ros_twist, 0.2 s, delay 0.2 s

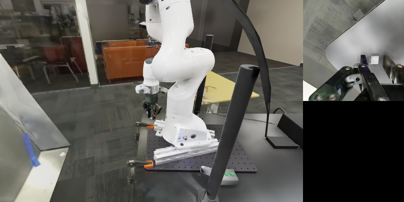R 122 -229 22, 0 0 -100, -79 62 0, 32. Camera 114 581 556, 1 -88 -47, -100 -1 0

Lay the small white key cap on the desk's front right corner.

twist: {linear: {x: -0.001, y: 0.002, z: 0.120}, angular: {x: -0.07, y: -0.16, z: 0.01}}
gripper: {position: 0.050}
